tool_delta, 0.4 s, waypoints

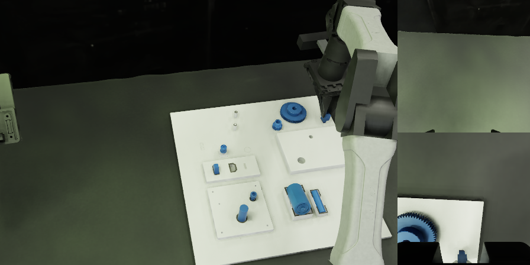R 311 679 610, -2 100 5, 98 0 21, 10. L -323 499 383, -15 72 68, 98 0 21, 73. Camera 714, 1 78 63, 100 -2 0

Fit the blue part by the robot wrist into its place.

R520495443491517506490 L500500500
